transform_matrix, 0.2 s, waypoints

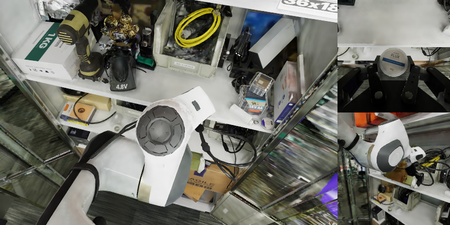R 625 -63 378, 59 -3 -81, -8 -100 -2, 56. Camera 272 -87 946, 53 8 -84, 17 -99 1
matrix: 0.807 -0.080 0.586 0.625 -0.076 -0.997 -0.031 -0.063 0.586 -0.019 -0.810 0.378; gripper: 0.056

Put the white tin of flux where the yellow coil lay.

matrix: 0.806 -0.088 0.586 0.674 -0.070 -0.996 -0.052 -0.086 0.588 0.001 -0.809 0.390; gripper: 0.017
